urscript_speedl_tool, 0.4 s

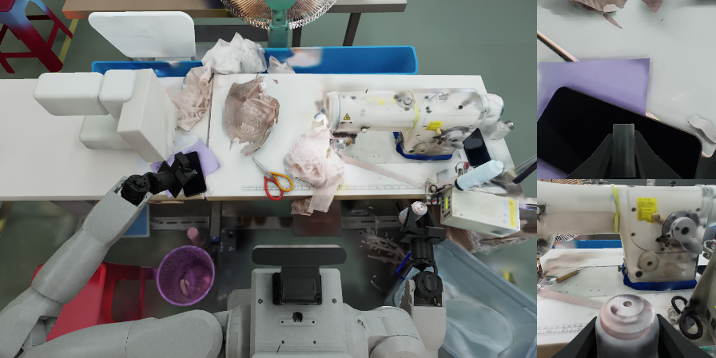R 424 887 311, 10 -2 99, 100 -1 -10, 42. L -271 952 466, 52 65 55, 64 12 -76, 16. Camera 1002, -1 91 42, 100 1 0

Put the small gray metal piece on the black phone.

speedl(in_tool([0.000, 0.000, 0.000, 0.00, 0.00, 0.00]), a=5) # right
rq_move(179) # right
speedl(in_tool([-0.027, 0.007, 0.025, 0.00, 0.00, 0.00]), a=5) # left
rq_move(255) # left
